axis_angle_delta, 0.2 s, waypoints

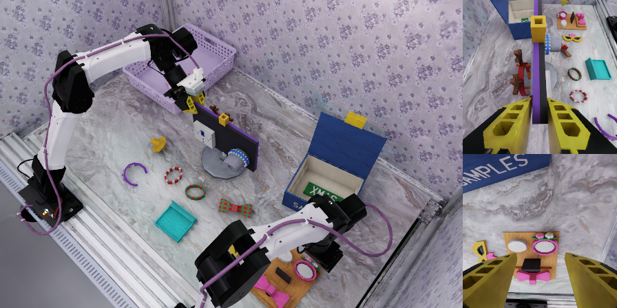R 334 -387 87, 7 1 -100, -2 -100 -2, 68. L 430 112 175, 0 -70 -71, -100 -3 3, 18. Camera -68 -481 1057, 42 38 -82, 67 -74 -1

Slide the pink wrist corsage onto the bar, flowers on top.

right position: -1.9 -0.8 -1.2; rotation: -0.15 0.99 0.07 6.2; gripper: 6.8
left position: 0.0 0.0 0.0; rotation: -0.81 0.32 0.50 0.1; gripper: 1.8
